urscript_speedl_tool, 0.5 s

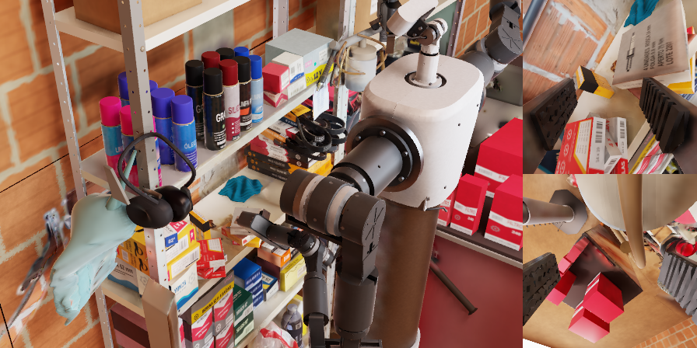R 385 876 1986, 2 100 -1, -8 1 100, 80. L -45 1243 1549, -53 41 74, 71 69 13, 51. Camera 1360, 0 57 82, 100 0 0

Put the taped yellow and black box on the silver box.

speedl(in_tool([0.000, 0.000, 0.000, 0.00, 0.00, 0.00]), a=5) # right
rq_move(0) # right
speedl(in_tool([-0.032, -0.090, 0.107, -0.19, -0.51, -1.26]), a=5) # left
rq_move(92) # left
